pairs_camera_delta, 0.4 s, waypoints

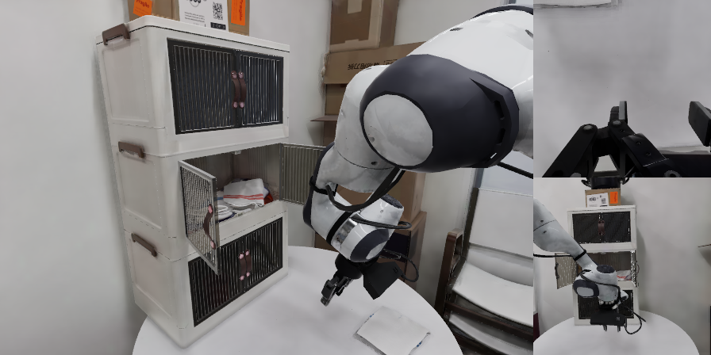R 179 331 798, -26 83 49, -72 17 -67, 59. Camera 650, -1 -97 -26

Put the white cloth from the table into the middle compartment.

position x=+73 y=+18 z=-36 rotation rx=-8.2 ry=+4.2 rz=-7.6 grip=-4
